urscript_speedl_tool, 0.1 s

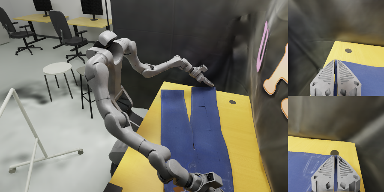R 379 818 363, 83 55 -11, -13 0 -99, 9. L 613 801 1344, 82 56 -12, -14 0 -99, 9. Base. Camera 894, 0 56 83, 100 0 0

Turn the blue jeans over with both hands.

speedl(in_tool([0.129, -0.002, -0.048, -0.08, 0.05, 0.01]), a=5) # right
rq_move(245) # right
speedl(in_tool([0.236, 0.035, -0.042, -0.12, 0.12, 0.07]), a=5) # left
rq_move(244) # left
set_base([0.000, 0.000, 0.00])
